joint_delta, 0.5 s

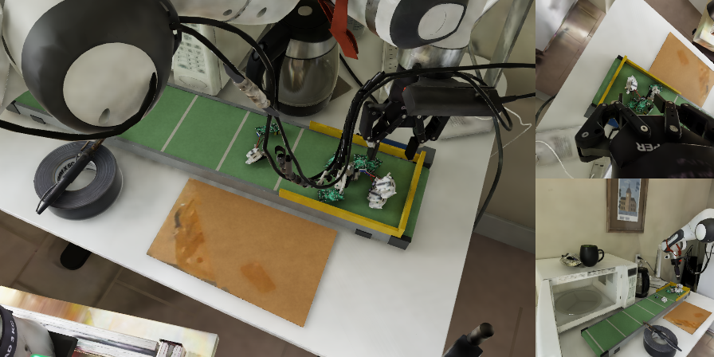R joints -35 46 -15 -73 1 105 -69, 446 -510 151, -30 6 -95, -34 93 16, 66. Camera -52 -413 818, 51 12 -85, 23 -97 0

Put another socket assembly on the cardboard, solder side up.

R493511508518489491484499
